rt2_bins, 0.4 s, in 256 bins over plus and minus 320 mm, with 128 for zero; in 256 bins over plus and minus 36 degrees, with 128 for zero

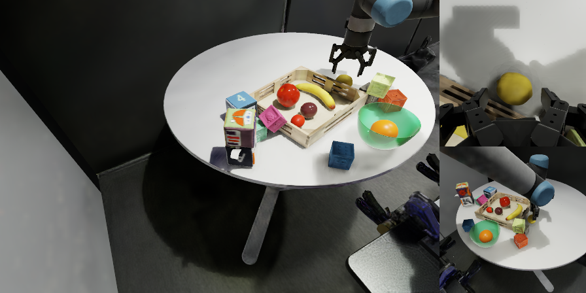R 681 -189 65, 0 0 -100, -76 -65 0, 72. Camera 134 537 561, 65 -24 -72, -43 -90 -10

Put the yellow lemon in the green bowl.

0 128 128 120 128 128 128 40
